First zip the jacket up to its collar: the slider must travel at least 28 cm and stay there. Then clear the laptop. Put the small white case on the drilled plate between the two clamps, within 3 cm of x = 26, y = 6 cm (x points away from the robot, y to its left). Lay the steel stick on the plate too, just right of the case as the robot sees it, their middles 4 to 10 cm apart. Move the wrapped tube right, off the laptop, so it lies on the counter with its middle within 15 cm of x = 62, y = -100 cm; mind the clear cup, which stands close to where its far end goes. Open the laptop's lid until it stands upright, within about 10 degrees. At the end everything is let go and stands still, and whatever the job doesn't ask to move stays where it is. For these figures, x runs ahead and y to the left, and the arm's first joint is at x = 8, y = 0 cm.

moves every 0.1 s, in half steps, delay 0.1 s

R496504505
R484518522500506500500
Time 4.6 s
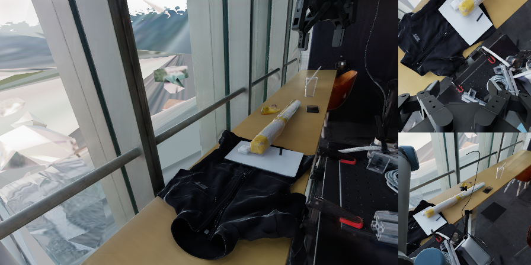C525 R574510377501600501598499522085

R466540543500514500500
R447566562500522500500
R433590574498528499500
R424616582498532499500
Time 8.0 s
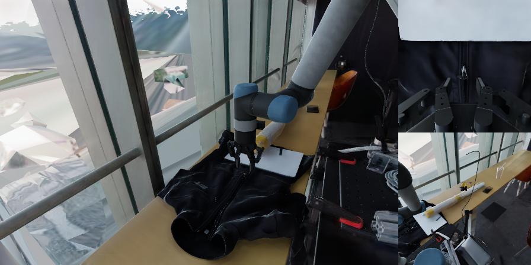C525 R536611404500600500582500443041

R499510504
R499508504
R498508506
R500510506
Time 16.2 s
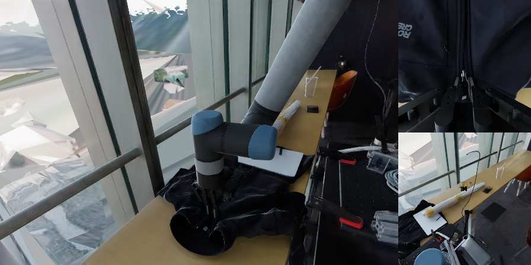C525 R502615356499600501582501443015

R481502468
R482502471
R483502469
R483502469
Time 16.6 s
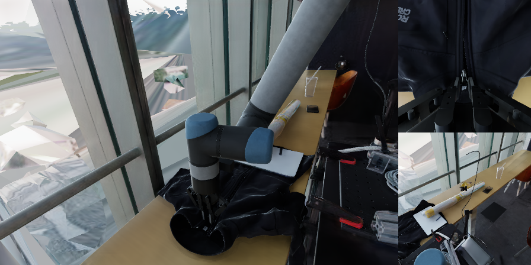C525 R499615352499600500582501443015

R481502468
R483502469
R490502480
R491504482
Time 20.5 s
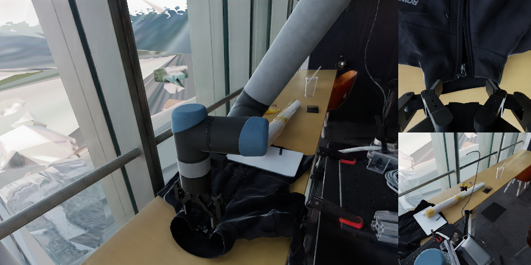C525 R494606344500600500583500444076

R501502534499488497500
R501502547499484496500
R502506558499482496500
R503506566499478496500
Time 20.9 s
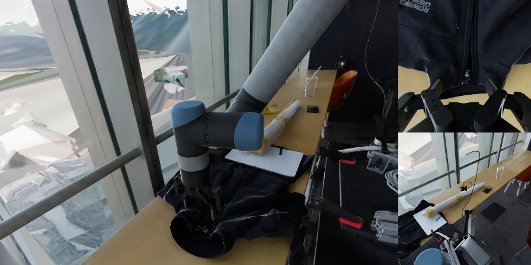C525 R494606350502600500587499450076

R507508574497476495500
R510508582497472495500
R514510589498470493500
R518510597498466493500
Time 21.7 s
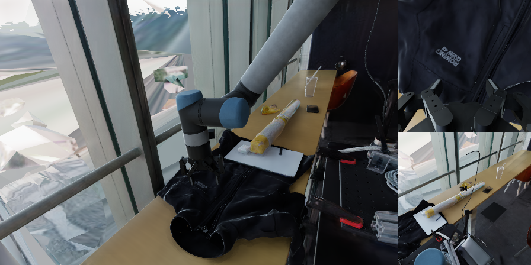C525 R499607382508600498599491486076

R541510611492460493500
R544510612491460495500
R549510610489460494500
R554508609489460496500
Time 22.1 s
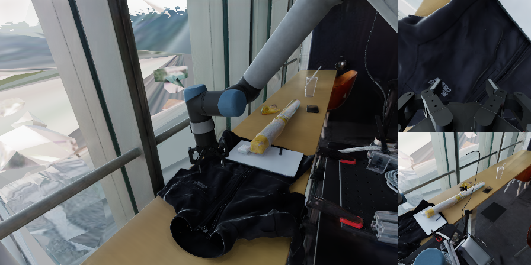C525 R506607402513599496599488512076

R557508606489460496500
R560508603489462496500
R561508599487462496500
R565506594486464497500
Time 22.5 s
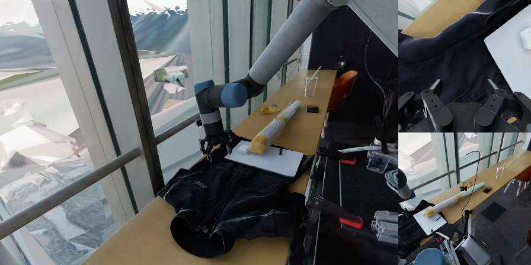C525 R516608421516598492592488536076

R565506588485466499500
R565506581487466500500
R563508576487468500500
R561506569487470500500
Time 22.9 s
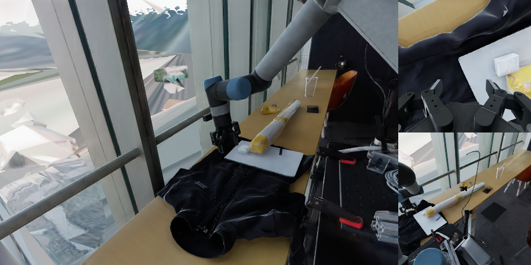C525 R528608437519598488582491557076

R557506562487474500500
R553506554489476501500
R548508546491480501500
R542508538491482501500
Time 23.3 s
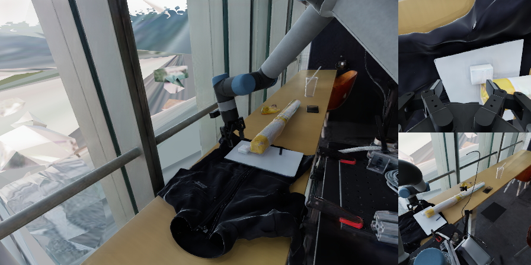C525 R537607448520597484571496570076

R535506529493486502500
R526506522494490500500
R516506514496494501500
R508506507
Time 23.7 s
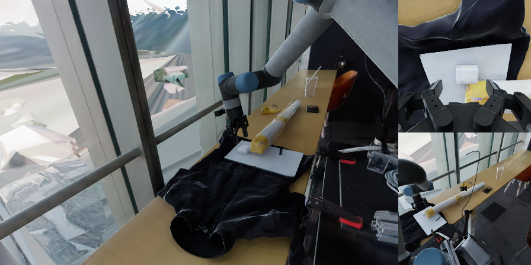C525 R543608453521596482565500576076

R504506501
R501506498
R501506498
R500506500
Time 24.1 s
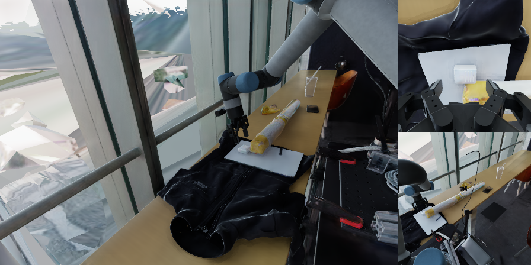C525 R544608453521596482565501576076

R500504500
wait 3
R503510499
R505518497
R505526497
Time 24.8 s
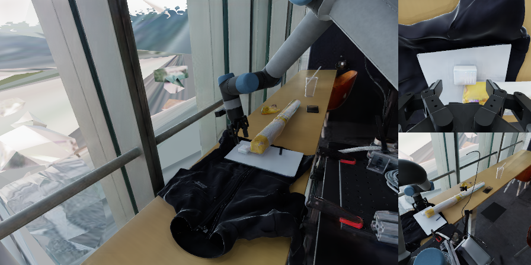C525 R544609453521596482565501576076

R506528496
R506530496
R506530494
R506526496
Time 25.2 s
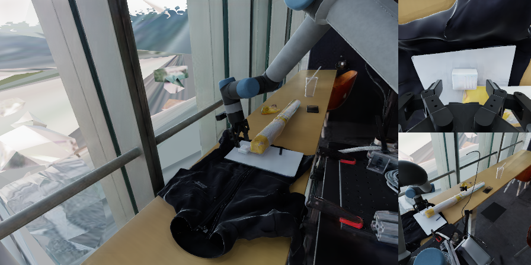C525 R544614453521596482565500576076

R508526494
R506520496
R506518496
R503510497
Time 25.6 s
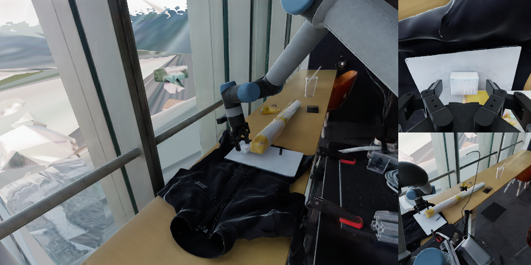C525 R545618453521596482565501576076

R503506497
R503504497
R503504497
R503502497501500498460
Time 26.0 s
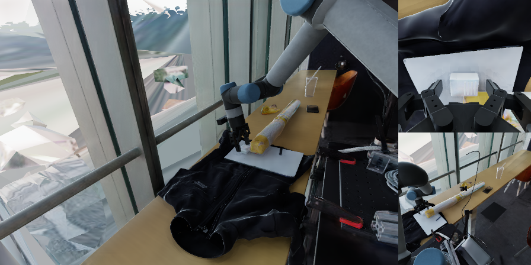C525 R545618453521596482565501576076

R503502497501500498460
R501502498500500500460
R498500499500500500460
R498498499500500500460
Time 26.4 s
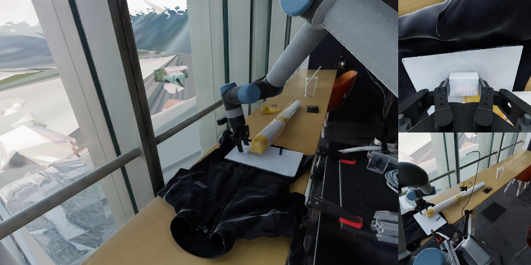C525 R546619452521596482565500576046

R498498499500500500460
R498498499500500500460
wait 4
R498492499
R497486501
R497476503
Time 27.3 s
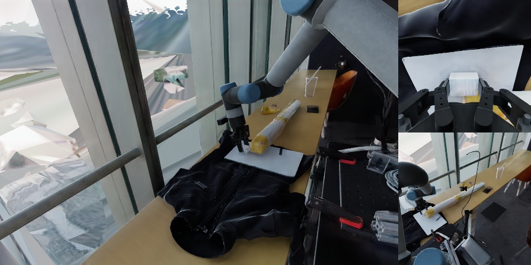C525 R546618452521596482565500576046

R497472503
R494468504
R494468506
R494468506
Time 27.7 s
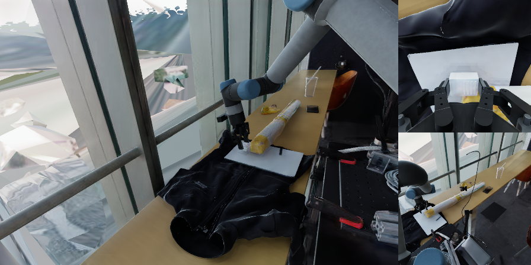C525 R546614452521596481565500576046

R494468506
R494468506
R494466506
R494466506
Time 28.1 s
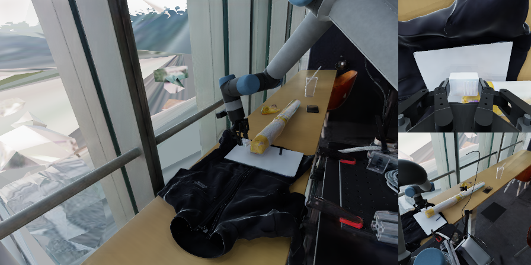C525 R545609453521596481565500576046

R494466504
R494476504
R497486503
R497494503
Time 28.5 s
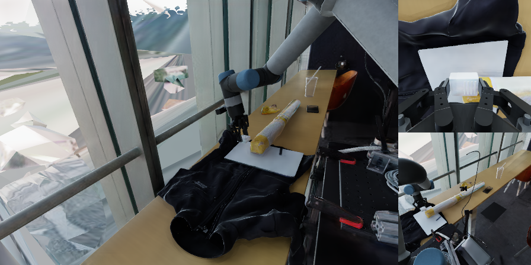C525 R545605453521596481565500576046

R497494503
R497494503
R497494503
R497496501
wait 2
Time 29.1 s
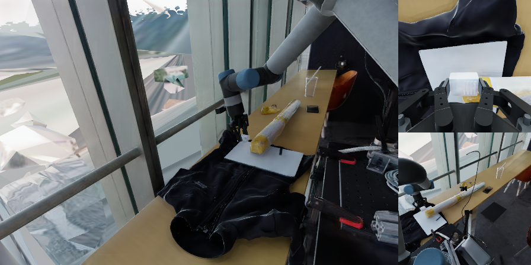C525 R544605453521596482565500576046

R502496494
R506484477
R511468449
R519452420500498500490
R528442391
R539438367500496500490
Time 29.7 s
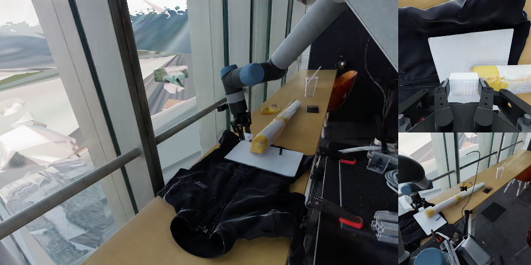C525 R547598444521596482564500577046

R548436345
R560440328500494500490
R571446315
R580458308500494500490
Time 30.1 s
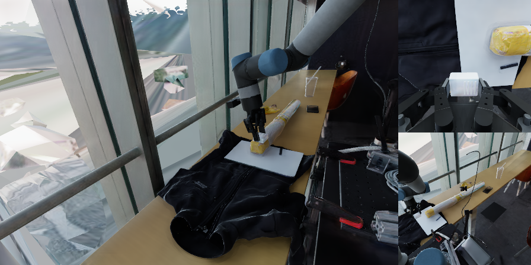C525 R556586416521596483562500578046

R588470304
R595486306498494499490
R597498313
R597510326500494500490
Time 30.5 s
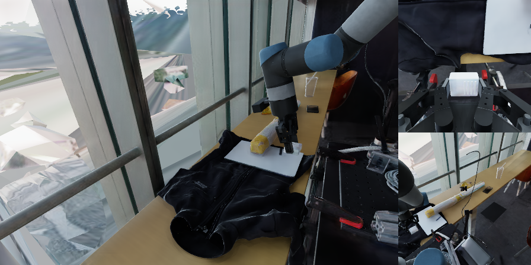C525 R572581381522596483560500580046

R591520343
R582526363
R570526388498498499490
R554522417
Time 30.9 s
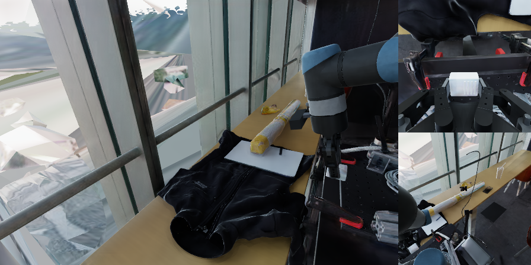C525 R587584353522596484558500581046

R534516448
R517510476
R507504492
R503502497
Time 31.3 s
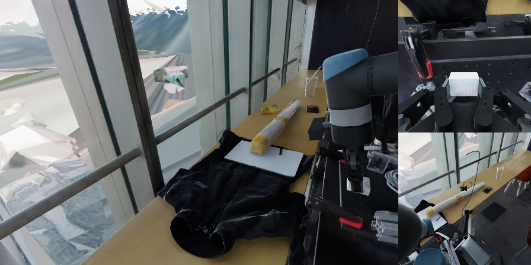C525 R593586345522596484558500582046

R504502495
R503504497
R503504497
R503502497
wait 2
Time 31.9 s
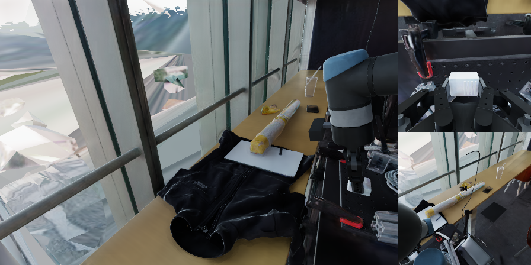C525 R593586345522596484558500582046

hold
hold
R501510498
R503520499
R503528497
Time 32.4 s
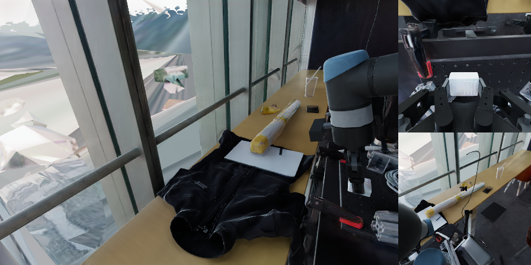C525 R593587344522596484558500582046

R505528497
R503524497
R503522497
R503514499
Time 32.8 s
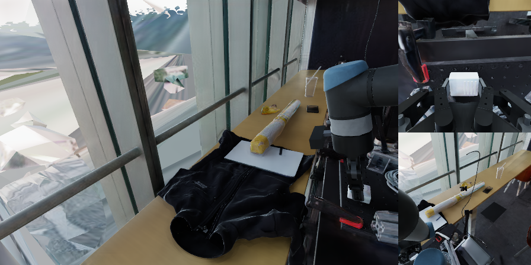C525 R594592344522596484558500582046

R503512499
R502506501
R500506500
R500502500
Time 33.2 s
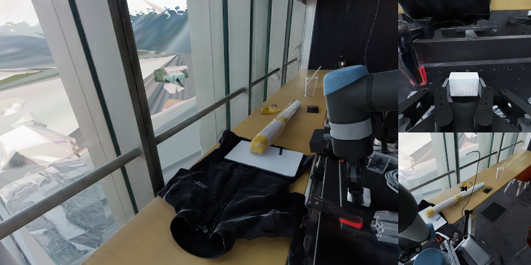C525 R594594344522596484558500582046

hold
R500500500500498500516
R500500500500498500516
R500500500500498500516
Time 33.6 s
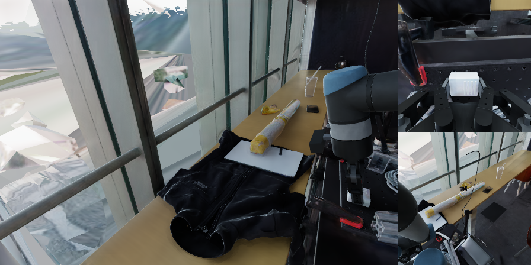C525 R594594344522596484558501582049

R500500500500500500511
hold
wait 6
R500494500
R497488501
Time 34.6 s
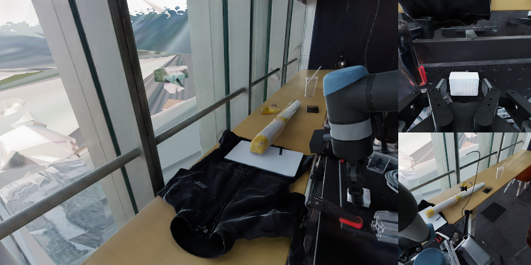C525 R594594344522596484557501582062

R494478504
R491472508
R491466508
R489466507
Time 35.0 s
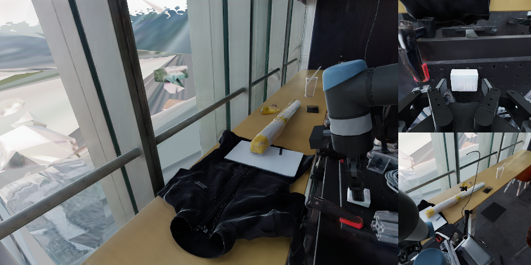C525 R594590344523596483557501582062

R489466507
R489466509
R489468509502500501464
R489470509502500501464
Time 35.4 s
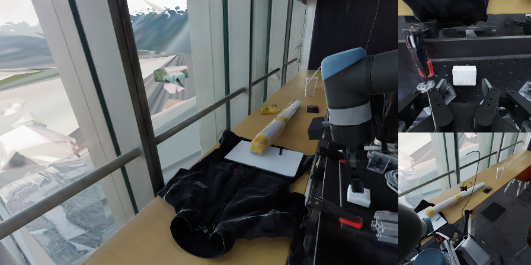C525 R592585345523596484557501582061

R491480508502500501465
R494490504500500500480
R497496503500500500495
R497498503
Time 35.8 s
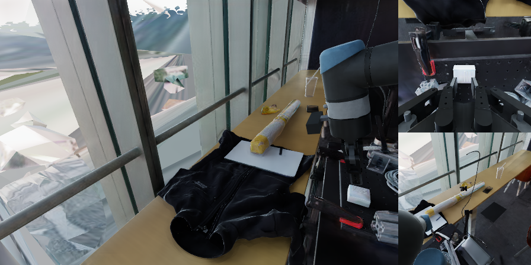C525 R591582346523596484557500582026

R497498503
R497498503
hold
hold
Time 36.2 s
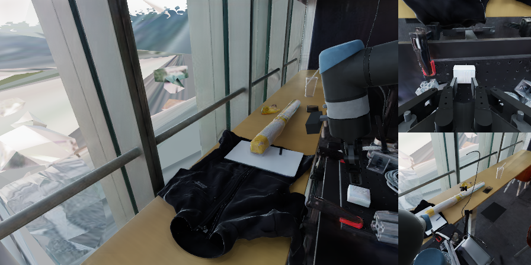C525 R591582346523596484557500582026

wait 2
R492498512502506501500
R474496544502520501500
R452496591504542501500
R436502645503564503500
R433514691505580504500
